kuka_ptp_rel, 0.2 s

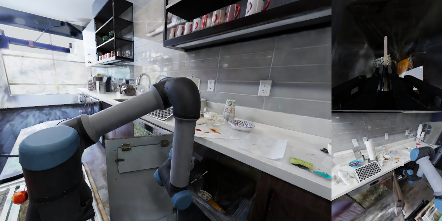R joints -198 -23 115 -223 -78 -7, 635 -13 -259, 67 0 -74, -9 -99 -8, 5. Camera 18 -424 294, 63 75 -22, 77 -64 3

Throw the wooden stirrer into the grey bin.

PTP_REL {A1 0.05, A2 -0.15, A3 0.09, A4 0.19, A5 -0.21, A6 0.33}
GRIP(30.2)
